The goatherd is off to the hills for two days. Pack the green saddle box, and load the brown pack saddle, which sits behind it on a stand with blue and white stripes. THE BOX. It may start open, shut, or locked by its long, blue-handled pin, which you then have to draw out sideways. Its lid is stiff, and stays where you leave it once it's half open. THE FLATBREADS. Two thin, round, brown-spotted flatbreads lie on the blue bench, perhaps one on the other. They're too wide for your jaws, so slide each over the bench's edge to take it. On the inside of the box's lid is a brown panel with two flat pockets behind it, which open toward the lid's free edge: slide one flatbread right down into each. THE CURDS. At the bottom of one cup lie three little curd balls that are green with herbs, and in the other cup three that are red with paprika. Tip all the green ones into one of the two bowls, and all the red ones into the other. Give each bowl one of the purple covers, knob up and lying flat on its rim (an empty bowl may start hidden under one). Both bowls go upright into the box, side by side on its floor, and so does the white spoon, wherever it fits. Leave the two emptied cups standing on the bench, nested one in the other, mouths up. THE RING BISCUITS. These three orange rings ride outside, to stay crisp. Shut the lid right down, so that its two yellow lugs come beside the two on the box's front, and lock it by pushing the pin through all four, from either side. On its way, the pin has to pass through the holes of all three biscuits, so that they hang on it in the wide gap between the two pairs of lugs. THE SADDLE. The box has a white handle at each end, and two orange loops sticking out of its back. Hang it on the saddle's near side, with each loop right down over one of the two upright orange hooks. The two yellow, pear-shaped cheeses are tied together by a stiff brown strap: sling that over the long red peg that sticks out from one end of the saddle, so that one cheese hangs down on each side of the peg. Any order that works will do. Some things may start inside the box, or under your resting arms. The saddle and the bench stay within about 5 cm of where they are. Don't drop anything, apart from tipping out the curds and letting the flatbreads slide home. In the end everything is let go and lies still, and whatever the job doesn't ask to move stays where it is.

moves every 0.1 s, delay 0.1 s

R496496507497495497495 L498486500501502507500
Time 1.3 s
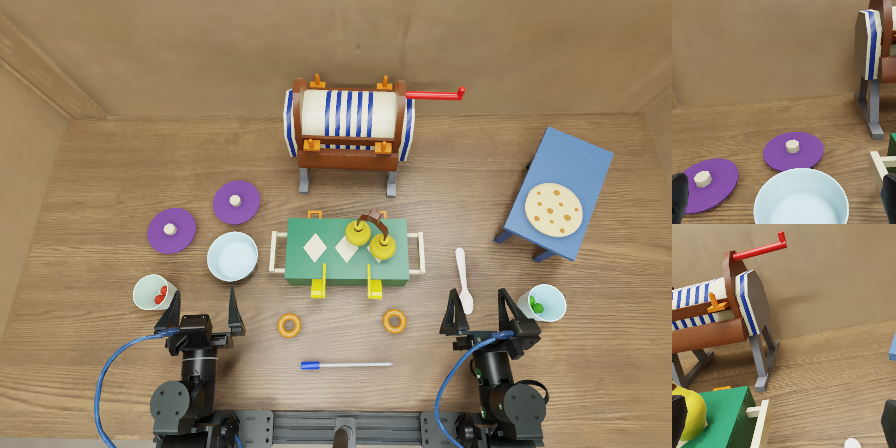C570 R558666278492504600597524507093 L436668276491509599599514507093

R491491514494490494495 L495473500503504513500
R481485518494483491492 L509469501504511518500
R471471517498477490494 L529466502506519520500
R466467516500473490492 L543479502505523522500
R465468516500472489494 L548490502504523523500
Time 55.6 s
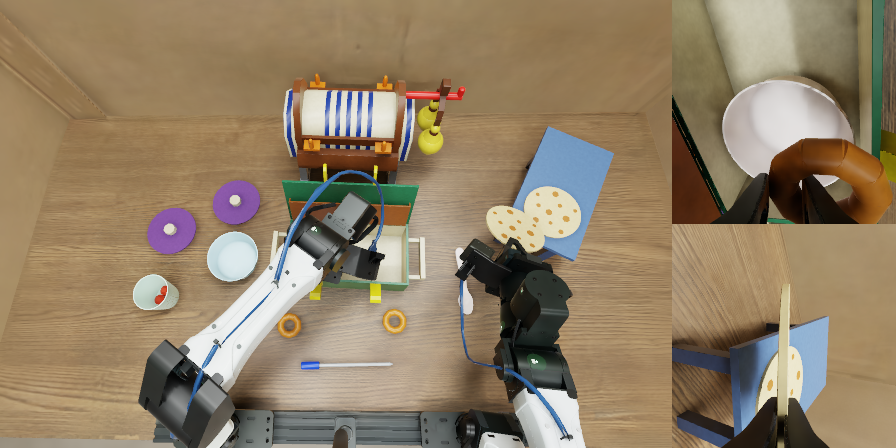C570 R576666301523544587522411540003 L490686296496597523476521405017

R471472501498492508498 L517502466499500502490
R467473501496492509498 L521503460499501502490
R474473503499494508498 L517501469
R471473503498493509498 L516506471500500501490
R466475500495492510498 L516511469500500501490
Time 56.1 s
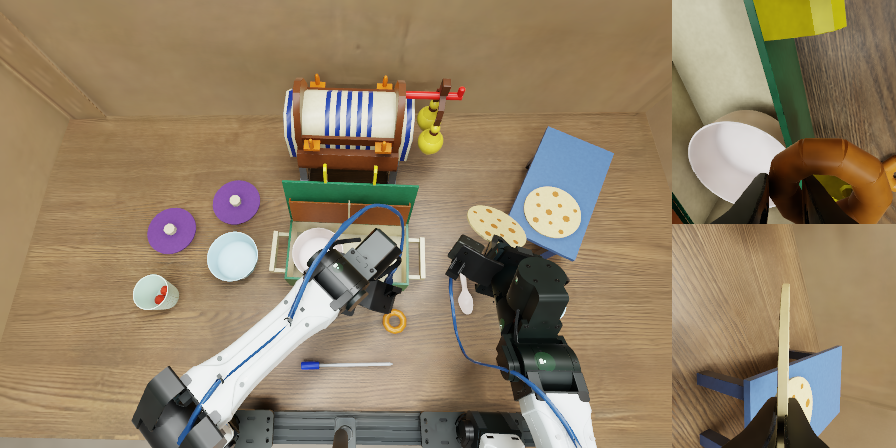C570 R567662300511554583527418550003 L497686282495597522471520406017

R462473501495491511498 L518515466500501501490
R463471503496491512498 L517522470500501501490
R464474503495491511498 L514528475500500501490
R463476502494491511498 L512534476499500503490
R470478502497493510498 L509528481499500503490
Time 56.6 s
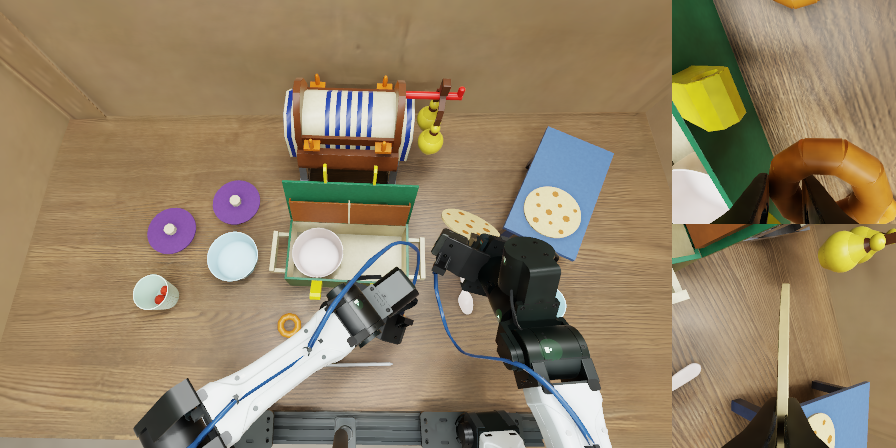C570 R555657300496566575530429564003 L503693270496598522467519408017

R468478503496492511498 L509533482499500503490
R463478503494491511498 L508541482500501503490
R461478504494491511498 L507544481499501504490
R457478506493490513498 L502542485498500505490
R454478507491489514498 L501539491498499505490
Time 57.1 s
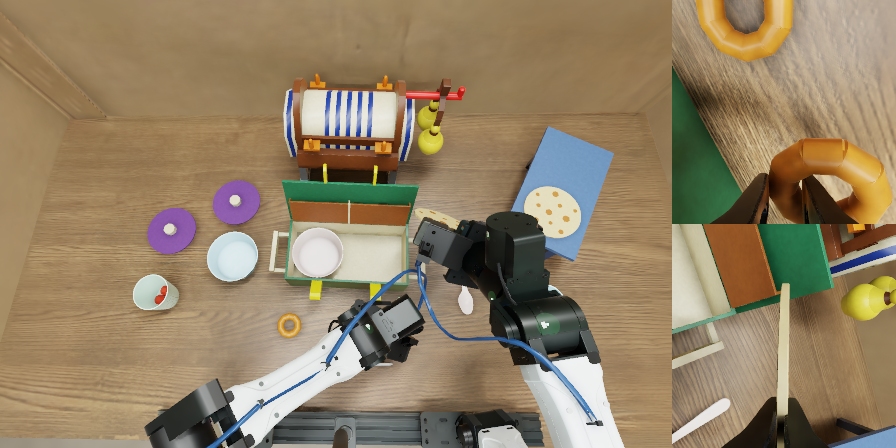C570 R543653301482573566531441574003 L507704264498597523465521409017

R461481506494490513498 L499531494499499504490
R459482507493490513498 L499527496499499503490
R456482507491489514498 L500522498500499501490
R460482507493490513498 L501520499
R459485507493489513498 L498517497498498503490
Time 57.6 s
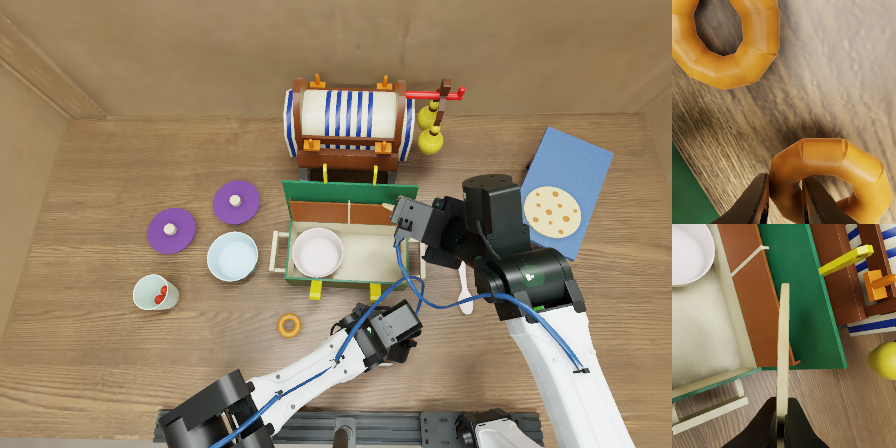C570 R530650306465578552530457585003 L508712264500597524465522409017

R455484508491488514498 L498515497498499504490
R458484508493489513498 L498513497498499503490
R457487509492489514498 L498513497499499503490
R455485509491488515498 L498512497499499503490
R458485508492489514498 L498512496498499504490
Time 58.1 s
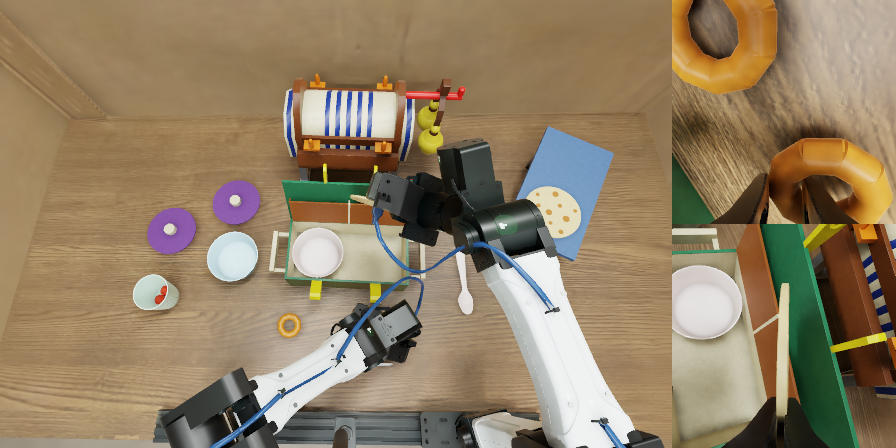C570 R517649311450578538526472592003 L508713264499597524465522409017

R456486507491488514498 L498510497499499503514
R456485507490488514498 L500505499500499502511
R458484508492488514498 L501501499500500500508
R462487505493489513498
R467488503494490512498
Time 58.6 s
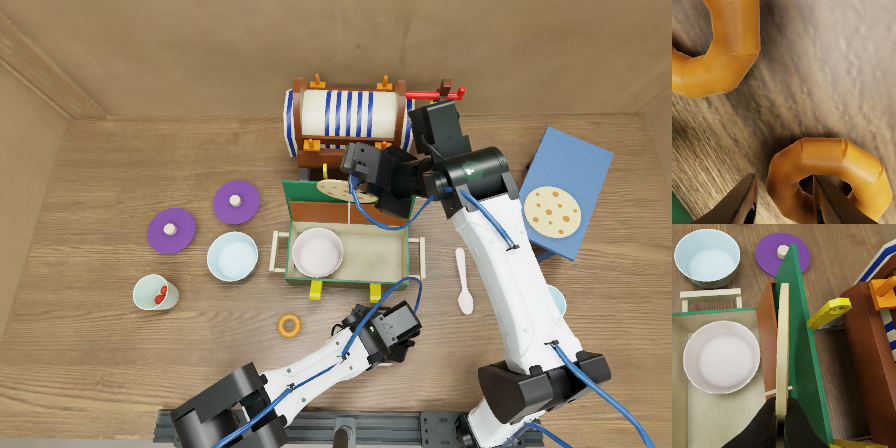C570 R503648318436574521518488598003 L507716264496597522466520408027

R470487501495491511498
R473489500496492509498
R477489498497493508498
R480490497497494507498
R484493497498495506498
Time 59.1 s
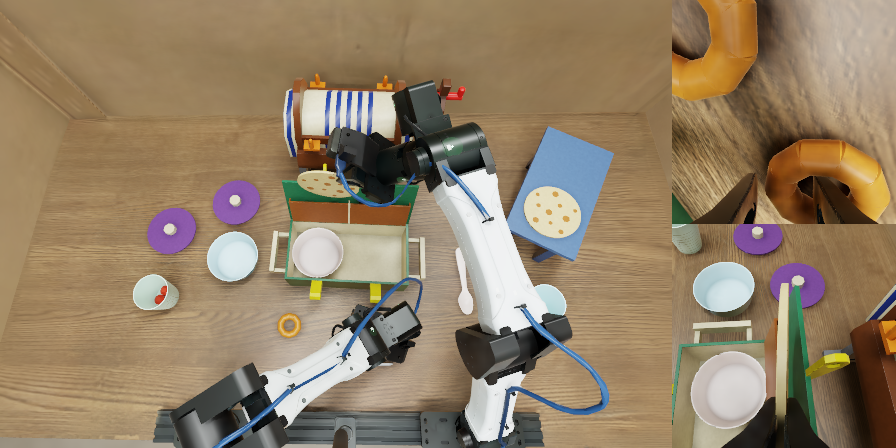C570 R496647322428569511512496599003 L507716263496597522466520408027

R487495499499496506498
R489497499499496506498
R490498501499496506498
R492497500499497505498
R493495499500497504498
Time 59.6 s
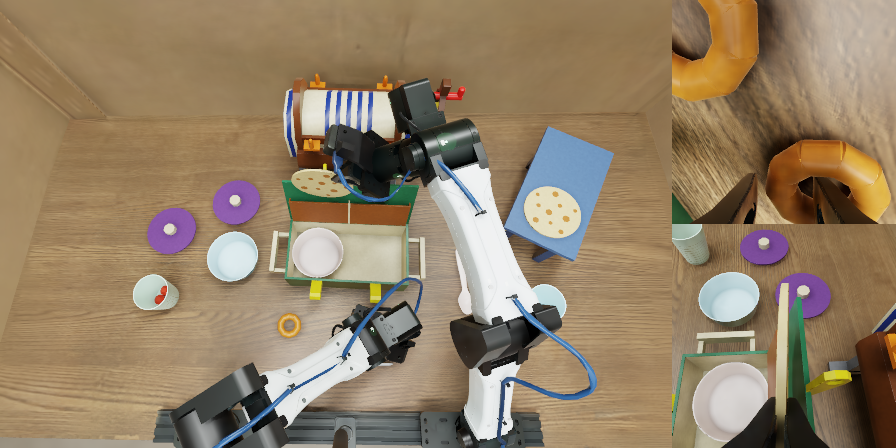C570 R494648323426566508510499599003 L507716263497597523466520408027

R493492498501497504498
R493491498501498504498
R494492498501498503498
R494493497500498503498
R496494498
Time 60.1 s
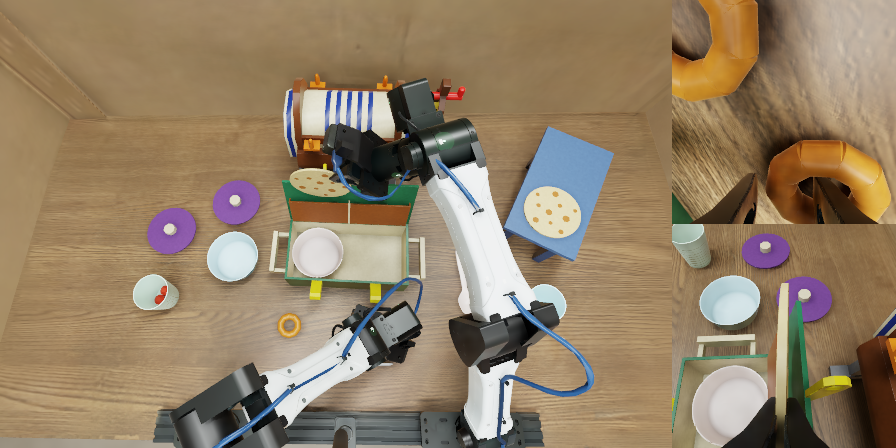C570 R493648323424565508509499600003 L507716263497597523466520408027

R497497498
R498500498
hold
hold
hold
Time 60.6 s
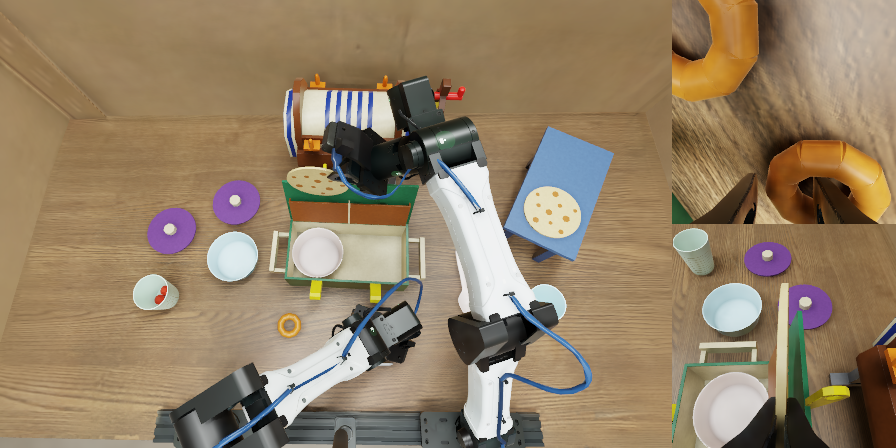C570 R492647323423563507508499600003 L507716263497597523466520408027

R498509499499499499498 L506491501501500499500
R497516499497499498498 L511481503503501497500
R496521500497499498498 L512478502503501497500
R494523502498498498498 L511476503503500496500
R495518499 L497469503502498496500
R497511496500499499498 L485461504502496496500
R499506494 L485461505503496494500
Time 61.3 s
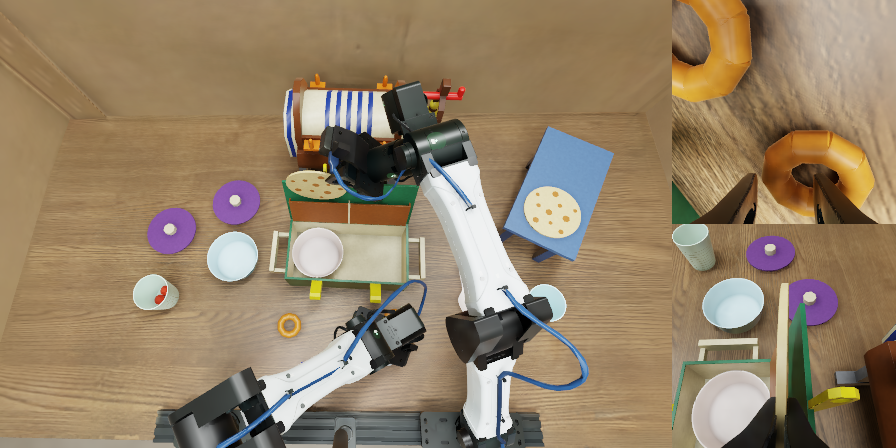C570 R491652324423564505508502600003 L507712262496597522464519409027

R500502493 L475471504502495494500
R500496493503499500498 L462484499500494497500
R500494492504499500498 L454489496499495498500
R500493492504499500498 L465489496499497497500
R500494491503499500498 L465489496499497496500
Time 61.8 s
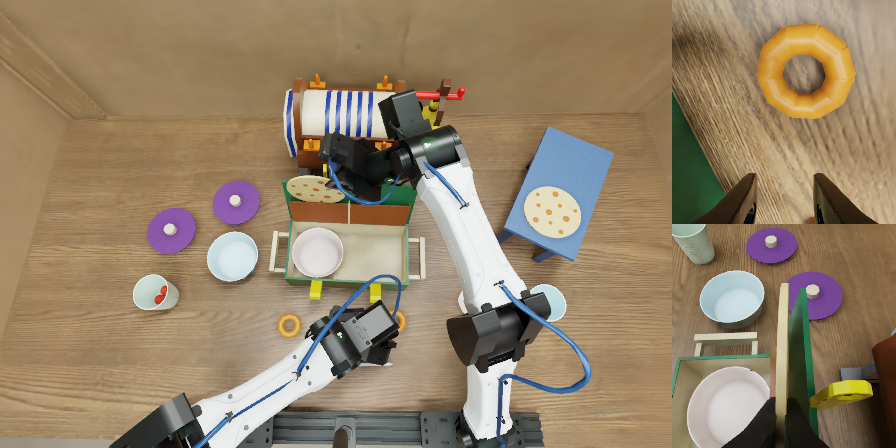C570 R491656324423564504507503600003 L495704262498597524471522407027

R500495491 L462490495499497496500
R500497491 L456490495499497496500
R500497492 L468490496500498496500
R500498494 L468491497500499496500
R501500496502500499498 L463492497499498496500
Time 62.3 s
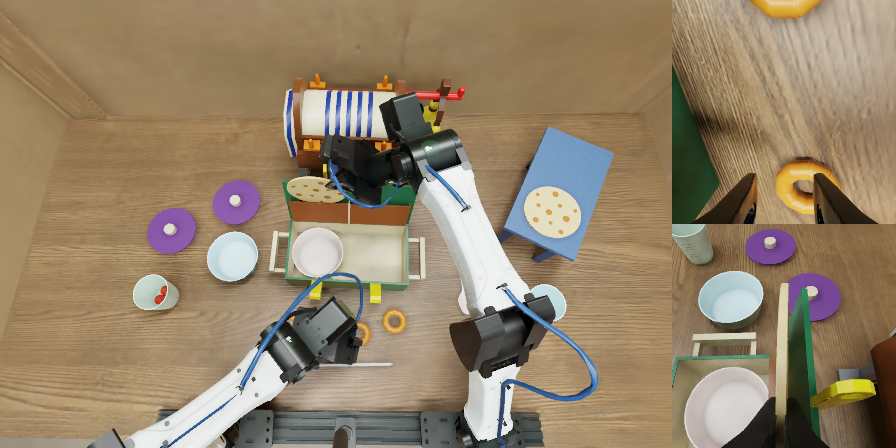C570 R491656323423564505507501600003 L481701261501597524478523405027

R502502498 L456491498499497495500
R502502498 L471492498500500496500
R502502498 L473493500499501496500
R502501498 L468494501498500496500
R502501498 L459492503499499496500
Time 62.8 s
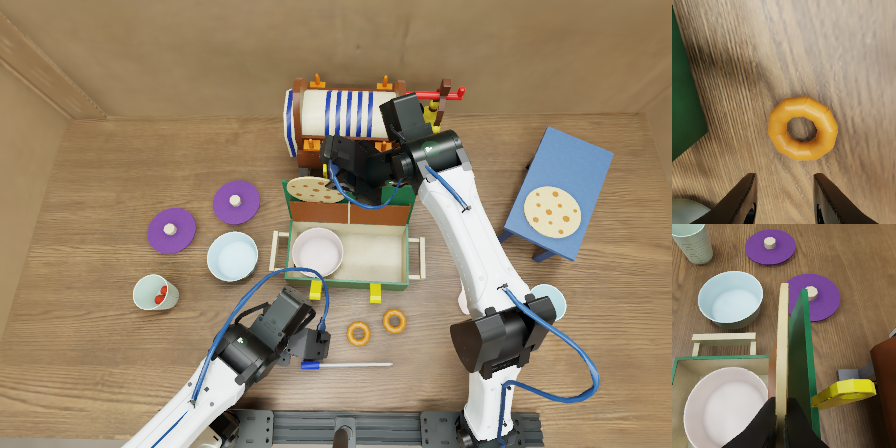C570 R491656323423564505507501600003 L466699262503597524485524404027

R502501498 L474493501500502496500
R502502498501500499514 L477493506499503496500
R501501498501500499509 L474493510498502496500
R501500499501501499505 L468489517499500495500
R501495500 L480487516501502495500
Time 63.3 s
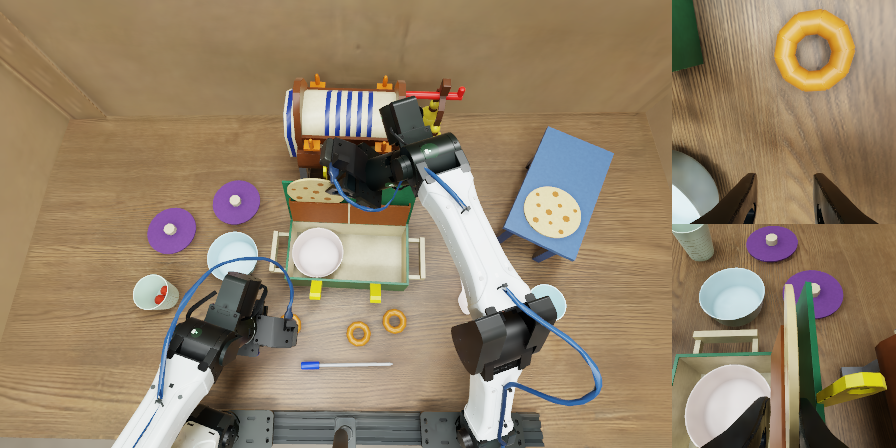C570 R491658323423564505507501600013 L452698265505598521492522403027

R501494499 L482485520502503495500
R501492499 L478485523501502494500
R500493499 L471484528502501494500
R499494499 L480486521503502495500
R499494499 L482487520503502495500
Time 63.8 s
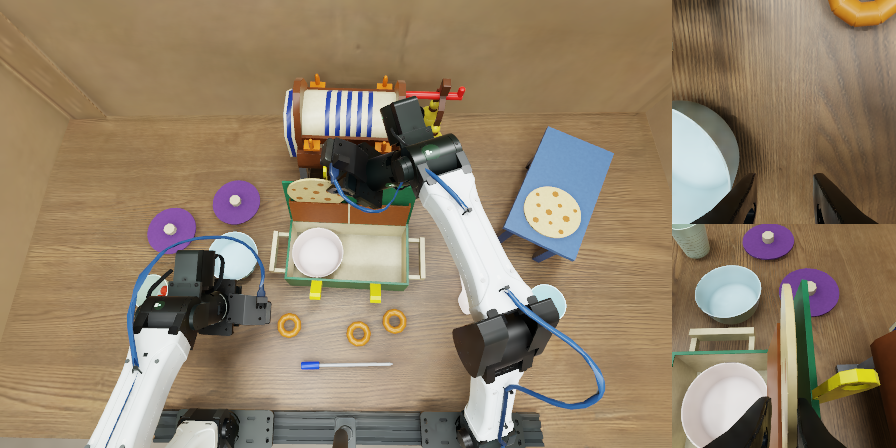C570 R492657323424565506508499600012 L441695273508598520497521402027

R498495500500500501500 L482488520502501495500
R498494500 L479488522502500495500
R498493500501500501500 L483488519502501495500
R498492500 L488489515503501496500
R501489500501500501509 L493494511503501496500
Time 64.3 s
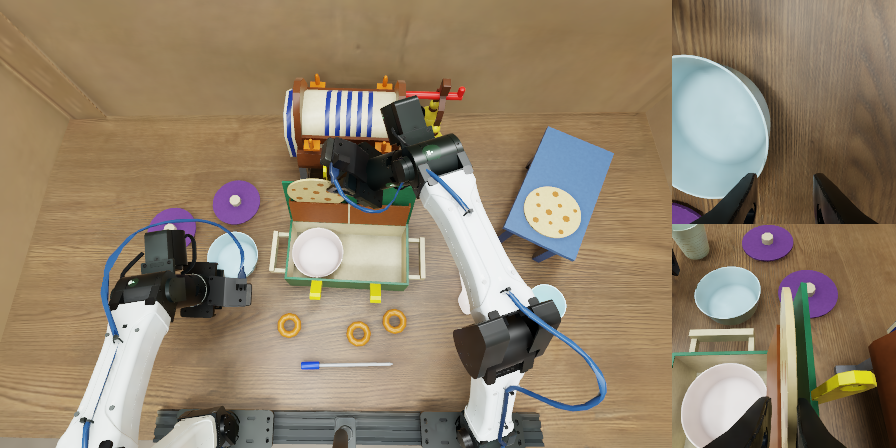C570 R492657323424564507508499600012 L433694280512597520499521402027

R504487500500500501509 L496498508502501497500
R505485501501500501505 L497501507501500497500
R506485504 L497500508502500497500
R507488504 L497500508503500497500
R508488504 L497501508503500497500
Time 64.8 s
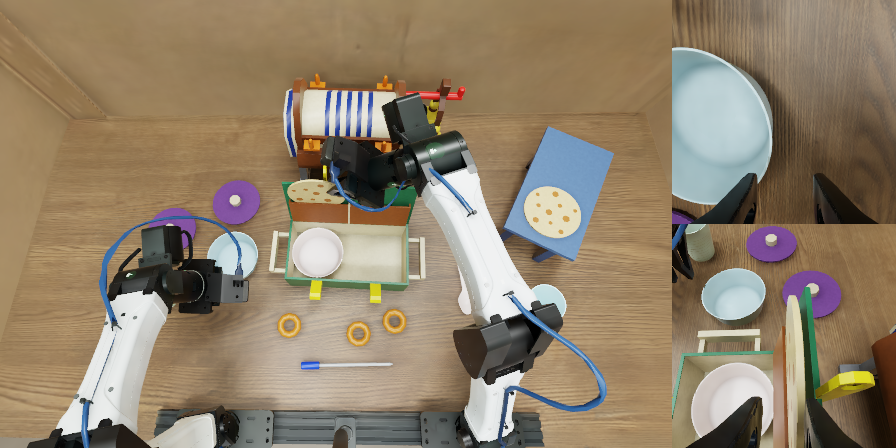C570 R492654321424565506508500600021 L432696282514597519499519402027

R509490505501500502500 L497502506502500497500
R508491506 L498501503
R505494506 L499499502
R503496505 L499497502
R503496505 L499497501
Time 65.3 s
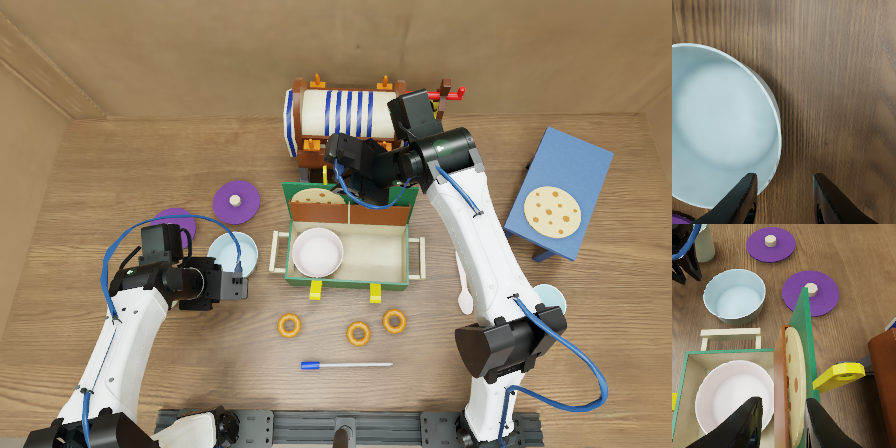C570 R494652321425565506509500600021 L431698283514597519499520402027

R503496504 L499497501
R503497504 L499497501
R502498504 L500497501
R501501503 L500497501
R500503502 L500498501
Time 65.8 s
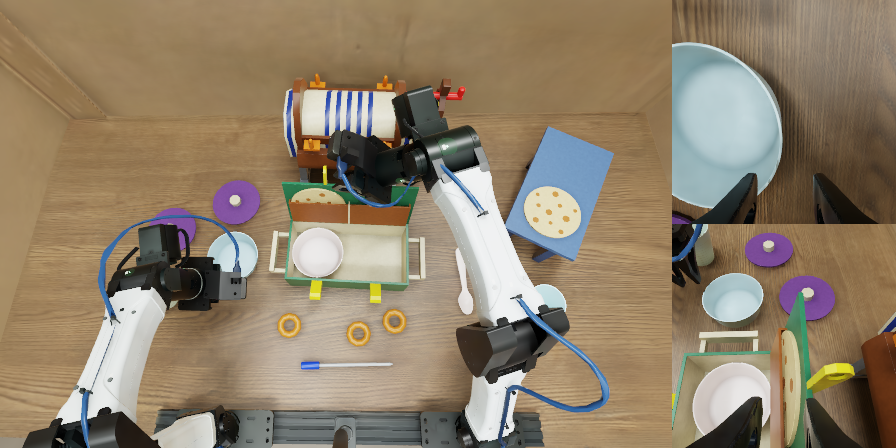C570 R495650322423564507508499600021 L431697283516597520500520402027

R500506502 L500498501
R500507502 L500498501
R500506502 L500498501
R500506502 L500498501
R500505501 L500498501
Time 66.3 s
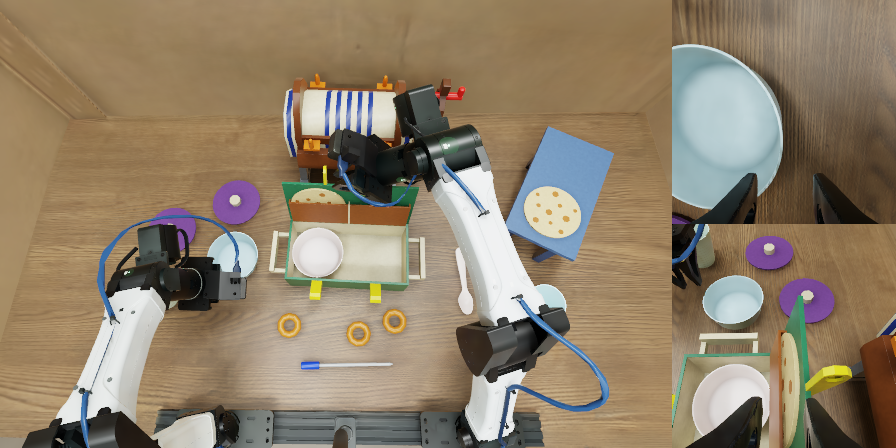C570 R495650322423563507508499600021 L431697283517597520500520402027

R500503501 L499498501
hold
L500498501
R514498496502503496507 L503509503
R529495492504506493507 L507519506500501501500
R540492488506508490500 L510529504
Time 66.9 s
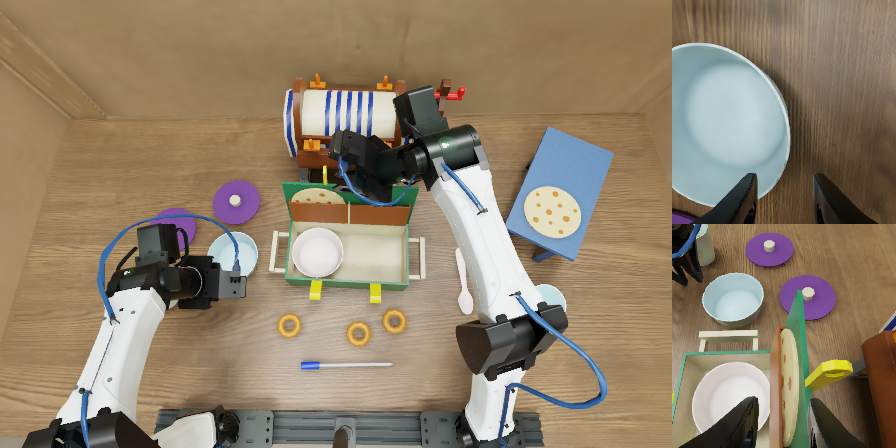C570 R496652322424564506509501600026 L430697286516596524499524403027

R546485488510509488508 L511538496494500500500
R547484488513509486508 L508538494494499499500
R544491490512509486500 L506533495495498500500
R545500491510509484508 L505525493495498500500
R547506491509510484508 L505519490494498500500
